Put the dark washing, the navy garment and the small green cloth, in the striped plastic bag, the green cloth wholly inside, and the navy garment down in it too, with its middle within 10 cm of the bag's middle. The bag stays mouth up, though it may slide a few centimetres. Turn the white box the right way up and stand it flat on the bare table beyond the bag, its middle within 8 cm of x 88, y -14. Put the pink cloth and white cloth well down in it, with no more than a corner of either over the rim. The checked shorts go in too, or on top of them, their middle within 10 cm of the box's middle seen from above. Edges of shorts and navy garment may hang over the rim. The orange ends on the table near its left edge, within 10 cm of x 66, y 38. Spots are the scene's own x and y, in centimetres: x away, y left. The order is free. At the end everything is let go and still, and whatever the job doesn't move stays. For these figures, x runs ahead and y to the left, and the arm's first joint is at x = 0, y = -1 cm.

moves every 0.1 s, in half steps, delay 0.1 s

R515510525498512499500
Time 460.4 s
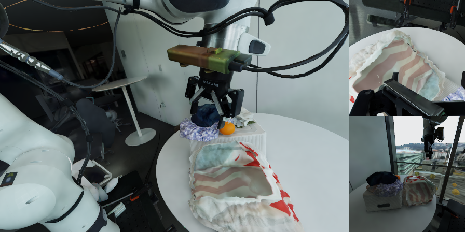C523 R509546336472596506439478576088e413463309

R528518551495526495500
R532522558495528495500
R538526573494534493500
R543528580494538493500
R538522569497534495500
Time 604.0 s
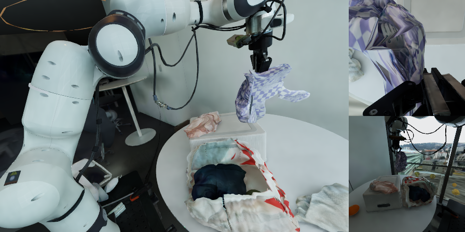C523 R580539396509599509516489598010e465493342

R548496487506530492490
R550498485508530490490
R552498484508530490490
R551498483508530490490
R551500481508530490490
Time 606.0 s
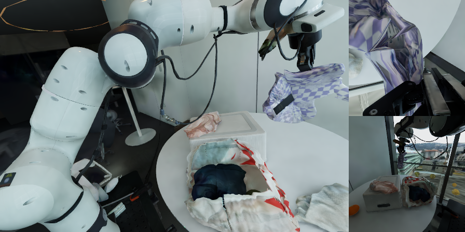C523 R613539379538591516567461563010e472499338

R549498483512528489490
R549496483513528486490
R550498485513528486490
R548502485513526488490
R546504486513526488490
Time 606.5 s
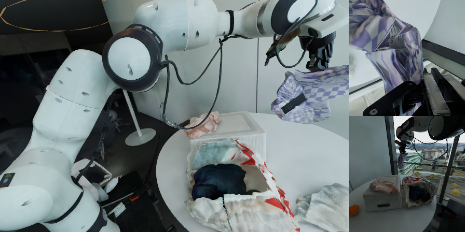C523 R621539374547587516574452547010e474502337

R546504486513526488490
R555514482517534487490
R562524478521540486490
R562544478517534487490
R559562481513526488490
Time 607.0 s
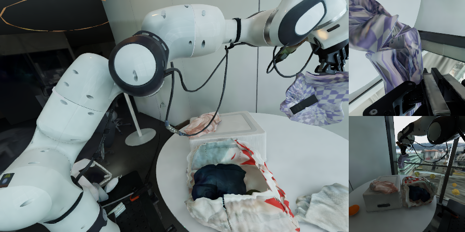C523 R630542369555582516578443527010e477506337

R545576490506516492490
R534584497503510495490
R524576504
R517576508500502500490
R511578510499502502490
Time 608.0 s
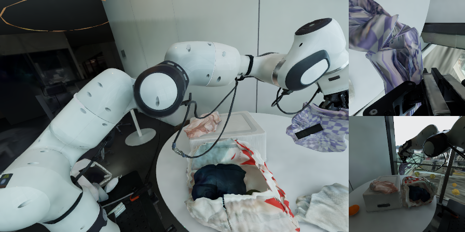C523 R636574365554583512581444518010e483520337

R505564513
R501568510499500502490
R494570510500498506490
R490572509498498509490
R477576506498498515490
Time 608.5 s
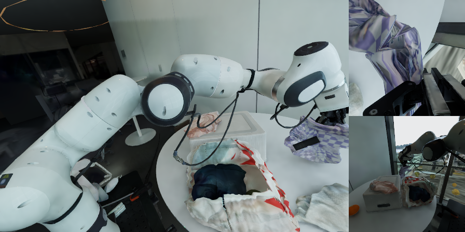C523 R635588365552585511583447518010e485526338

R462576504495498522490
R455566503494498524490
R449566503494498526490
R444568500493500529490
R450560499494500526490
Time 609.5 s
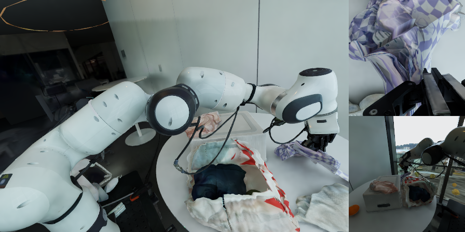C523 R621615363528596508594471520010e486532338

R469550500495500512490
R473536501494500510490
R476532502496500507490
R478526502495500505490
R478524502
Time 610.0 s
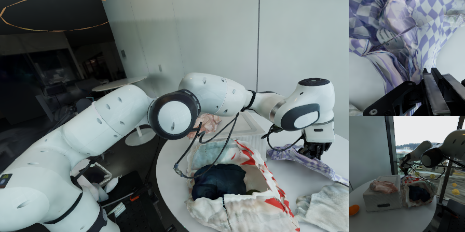C523 R618623362524597507595475521010e486535338

R480524501
R480522503
R482522503
R485522504
R485520504
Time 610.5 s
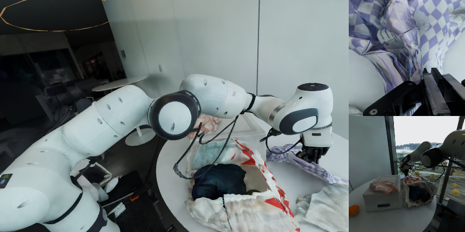C523 R616627361522597506595477520010e486535339

R487512505498498501536
R489508505498498501536
R489504507498498501535
R491502506498498499525
R491502506498498499515
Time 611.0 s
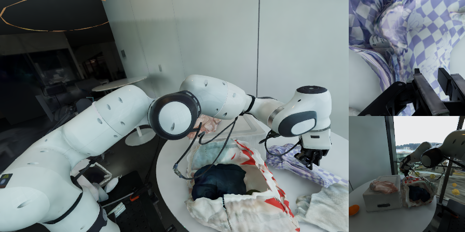C523 R615629361522597506595477520035e486535339

R491502504498498501506
R489502505
R490498503
R494494500
R495494497
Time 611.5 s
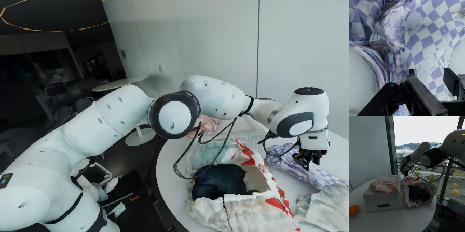C523 R615630362522597506595477521046e486535339

R497494497
R499496496
R499498496
hold
hold
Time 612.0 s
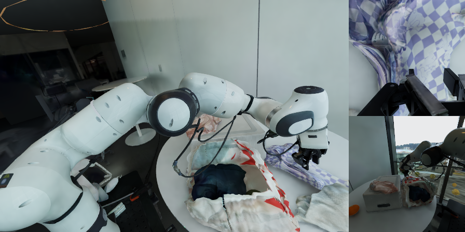C523 R614629362522597506595478521046e486533340

hold
hold
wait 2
R491456498
R483412496
R471370493
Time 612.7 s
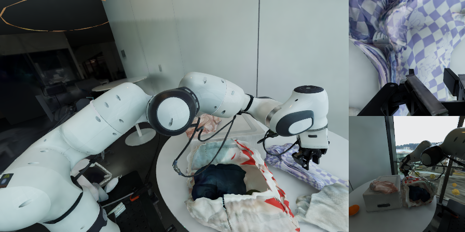C523 R614626362522597506595477521046e484529340

R461346492
R449342488
R439348487
R433366490500500506500
R431382495500500506500
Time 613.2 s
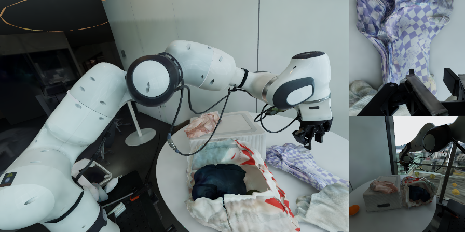C523 R611600362525597506594475521046e479512341

R428404508498490507500
R426422517495478505500
R425440528493464506505
R424450532493456506500
R422462541493452506506
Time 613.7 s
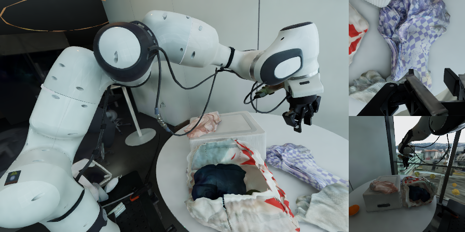C523 R600582365523597506591476533049e469496341

R423468545493450506500
R422472549493450504500
R422474551495448503500
R422474551495448503505
R426474550495448503505
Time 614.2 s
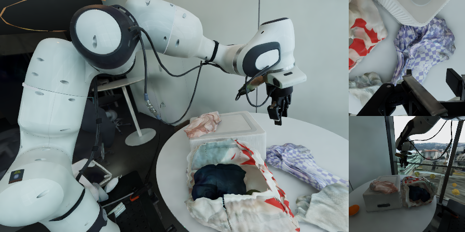C523 R587577376518598508576480562053e461488341

R428474548494450502506
R430474547492450502500
R430474547492450502505
R430472547493448504500
R432472547493448504506
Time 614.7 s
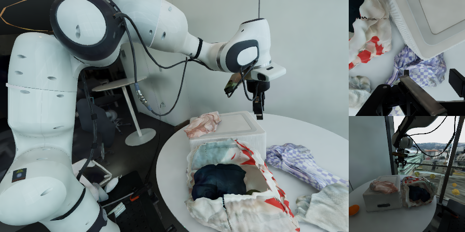C523 R574574387515598510551484585061e454482340

R435470544495450503500
R437472543494450502500
R437472543494450502500
R437472545492450502505
R437472545492450502505
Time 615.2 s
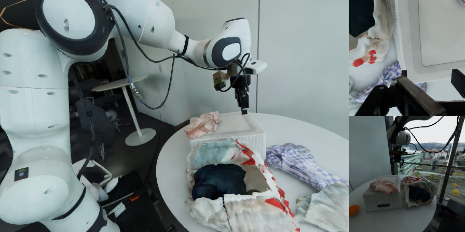C523 R560570398510599510519488597066e448478340

R440472547492450502506
R442472546492450502500
R444472546492450502500
R446472545494450502500
R446472545494452502505
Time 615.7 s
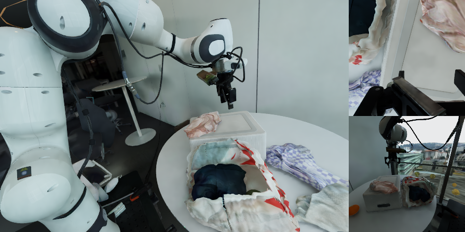C523 R547567409506600508485493599072e444476340

R446472545494452502505
R446472545492452500507
R448472547492450500500
R448472547492450500505
R450470548492450502500
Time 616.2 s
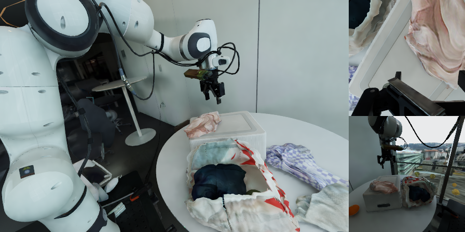C523 R533563420503600505454497589081e440474341

R456470546494454502500
R467470542494460502500
R479472537496468501500
R496478524496480501500
R503480520498484501505
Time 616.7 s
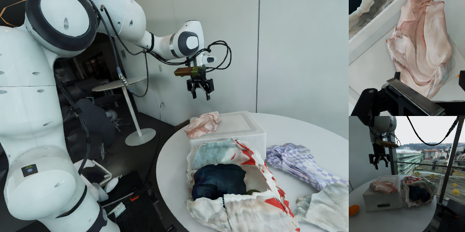C523 R521560428501600502430499572083e437474342

R506480517498486501505
R507482519498486501500
R507482519498488501500
R507482519498490501500
R509482518498492501500
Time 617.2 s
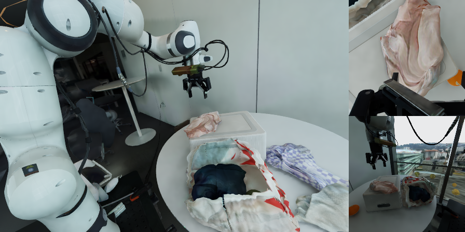C523 R518559431500600501423499564088e437473343

R509484518498492501500
R511484518498492501500
R516486514
R521488511
R525488508
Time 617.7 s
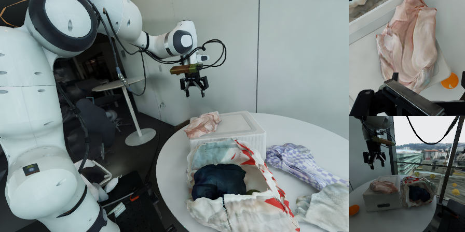C523 R515558433500600500419500559088e436474343

R526490506
R527490508
R525492508
R519492508
R510494506
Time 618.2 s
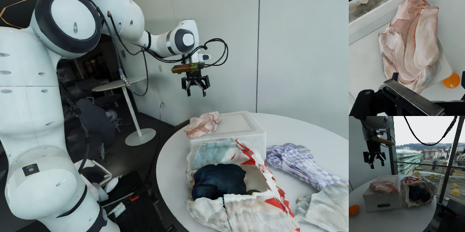C523 R518558433500600500419500559088e438475344

R503494503
R499496502
R496498499
R496500499
R496500499
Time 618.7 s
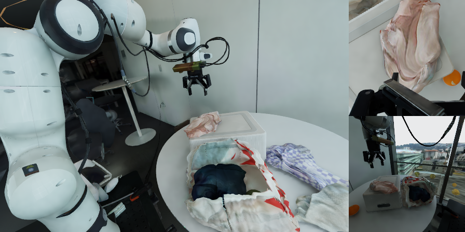C523 R519557434500600500419500559088e439475345

R496500499
R496500499
R496500499
R496500499
R496500499
R496500499
R496500499
R495500497
R497500497
R497500497
R497500497
R497500497
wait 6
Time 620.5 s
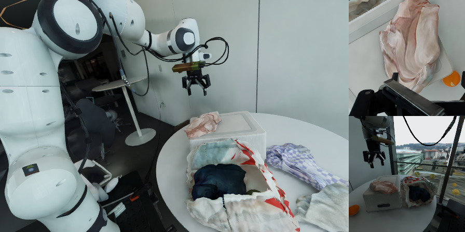C523 R518557433500600500419500559088e438475345

hold
R523520494500502500500
R545538484500504500500
R567556479502506499500
R564552485
R565562487502504499500
R564566492502504499500
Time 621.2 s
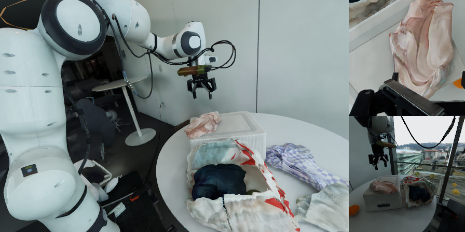C523 R525562429500600499421501562088e441476345

R566570493502504499500
R555582498
R543594505
R528582511
R516588514
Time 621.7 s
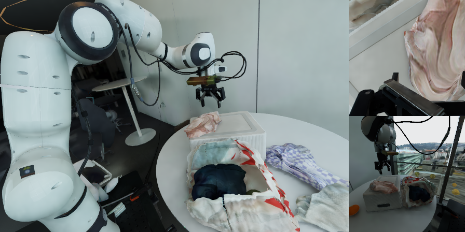C523 R533575425500600498423501564088e446480348

R512584513
R509578512
R509572512
R509562512
R509552512
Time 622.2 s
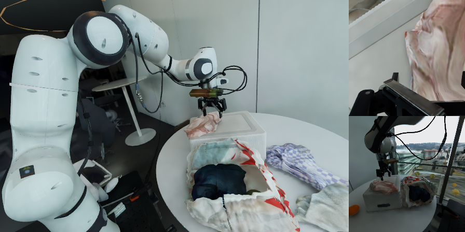C523 R534589425500600498423501564088e449484350

R509544512
R509536512
R509532512
R509528510
R509528510
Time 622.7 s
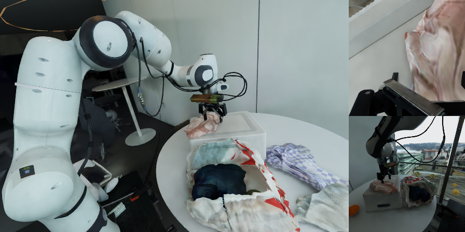C523 R534595426500600498423501564088e451486352

R509530510
R509528510
R509524510504500499460
R509518510504500499460
R509512510504500501460
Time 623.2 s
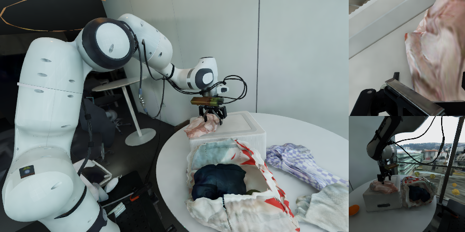C523 R534598426500600498423501564080e451486352

R509510510504500501460
R509510510504500501460
R509510510502500499460
R508510508502500499460
R506510507500500500460
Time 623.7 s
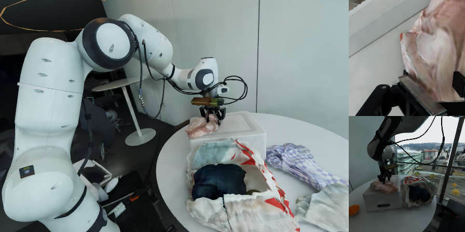C523 R534599426500600500423500564061e451486352

R506510507
R505508505
R503508505
R503508503
R503508503
R503508503
R503508503
R503508503
R503508503
R503508503
R503508503
R503508503
R503482503
R503456503
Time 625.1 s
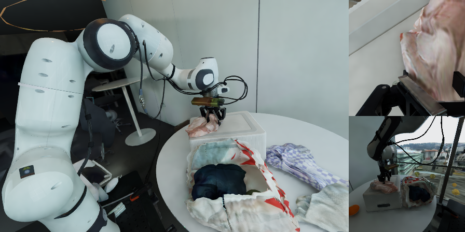C523 R535599426501600500423500564061e452487352

R501428502
R495402497
R482380488
R472368480
R459358471
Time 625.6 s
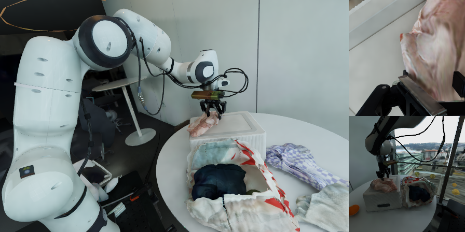C523 R536589428501600501423500564061e450484351

R450356466
R443354463
R438354460
R446394468
R458432474
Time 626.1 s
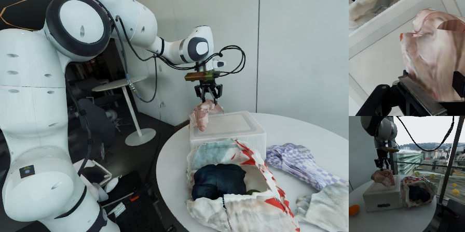C523 R531565425501600501423500563061e443477345

R470468479
R475488482
R477492483
R482488486
R487484489
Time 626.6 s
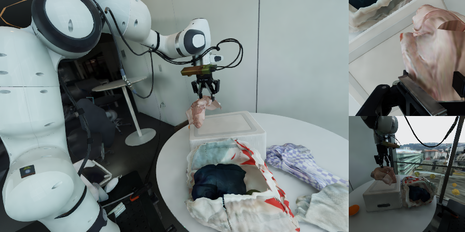C523 R528561423500600500422500563061e440475342

R492486492
R497492495
hold
R504504499
R504504501
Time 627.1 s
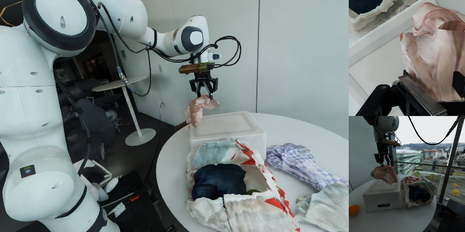C523 R526559421500600500423500564061e438473341

R504504501
R505502503
R505502503
R507502502
R507502502
R507502502
R505502503
R505502503
R505502503
R505500503
R505500505
R505498505
R505498505
R503498503
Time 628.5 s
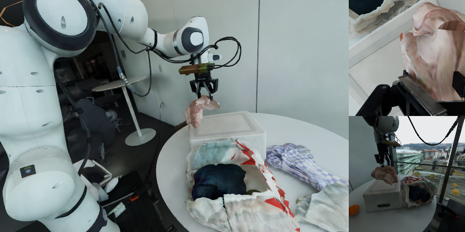C523 R526559421500600499423500564061e438473341

R503498503
hold
hold
hold
hold
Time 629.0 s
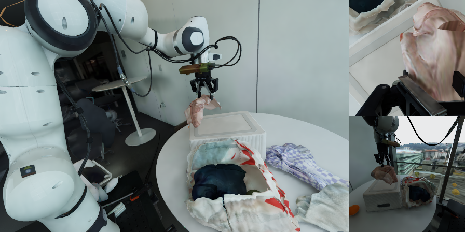C523 R527559422501600499423501564061e437473340

hold
R473502484499486498490
R448504468500472494490
R441506464500470494490
R419504449500462494490
R405502438500458494490
R415500442500462494490
R409502435500460492490
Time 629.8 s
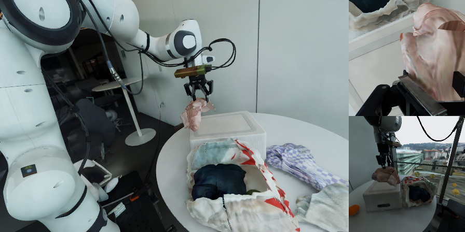C523 R519560418504600499413504549061e432470336

R406504431500456492490
R416506439500462494490
R411506436500460492490
R408506433502456491490
R418504441502462491490
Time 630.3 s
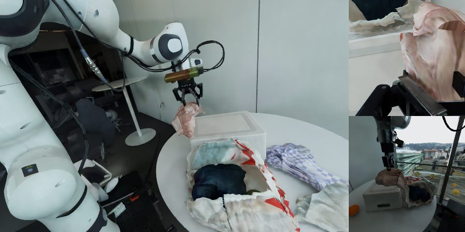C523 R505561410508600499404508526061e420465325

R413504436502460491490
R409504435501456489490
R421504442500462492490
R416506437500460492490
R411506436501456489490
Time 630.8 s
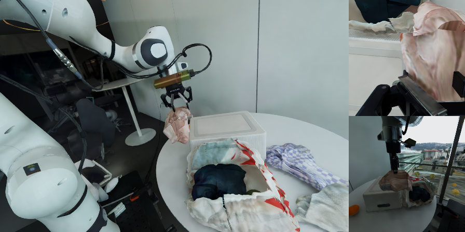C523 R494562403512599500401512506061e410463316

R423506443502462491490
R420514440501458489490
R417520437501452489490
R422542440501454489490
R427558442502458491490
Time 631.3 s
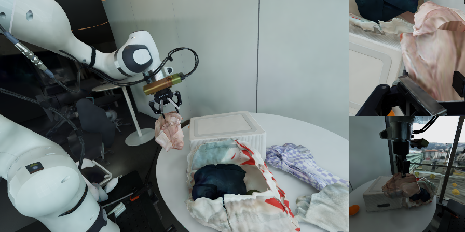C523 R481564396515599503403516482061e401464305

R449578453502470493490
R466590465503482495490
R481588474503490497490
R493592481503492497490
R501596487
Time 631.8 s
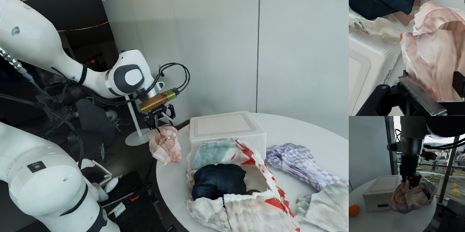C523 R474577391518598505407519469061e398465301

R508602490
R510578489
R510580491
R513584493
R513594493
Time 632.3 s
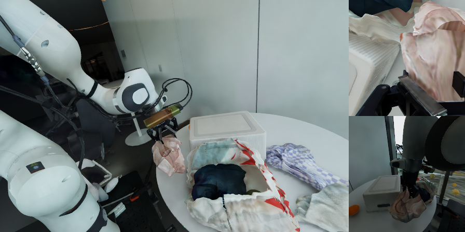C523 R475592391519598507408520466061e405464309

R508578490
R506582490
R507584494
R507594496
R505576495
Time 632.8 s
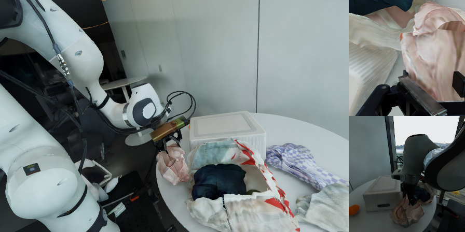C523 R477607391519598507408520466061e415464321

R505576497
R508568500
R509562504
R509558502
R508546500
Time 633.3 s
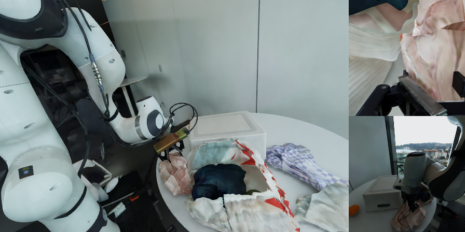C523 R477620391519598506408520466061e427467331

R506538500
R502530501
R501526502
R498522501
R498522501
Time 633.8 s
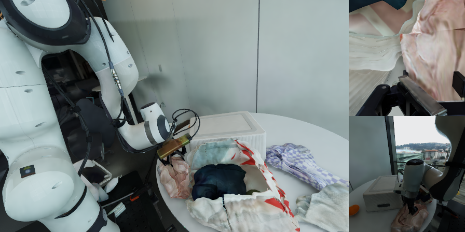C523 R478627391519598506408520466061e435471337

R498520499
R498520499
R498514499501502502527
R498508499501502502527
R498502499501502502527
